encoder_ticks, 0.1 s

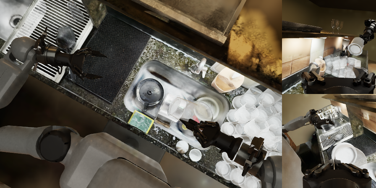R joints -34 -37 12 126 108 -23 -63, 265 -105 427, 4 89 -46, 92 -21 -32, 5. L joints 141 -25 -113 -118 -82 14 66, 307 243 381, 34 -93 -11, -91 -36 19, 89. Camera 181 10 1103, 14 8 -99, 48 -88 0
1661,1629,2181,3481,3282,1787,1327,5,3655,1767,765,707,1112,2207,2797,89

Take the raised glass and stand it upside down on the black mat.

1633,1629,2225,3500,3386,1813,1374,0,3635,1862,773,703,1068,2176,2781,89
